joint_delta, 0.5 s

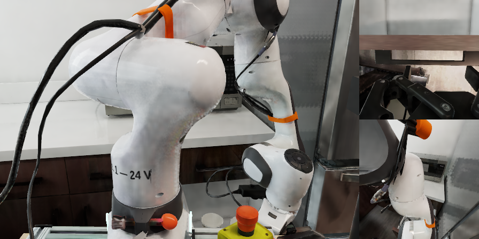R joints -31 58 -12 -124 109 156 24, 259 -282 -216, 21 14 -97, 16 -98 -10, 88. Camera -445 -66 443, 94 2 -34, 2 -100 -1

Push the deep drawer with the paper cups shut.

R498542509549545481470500
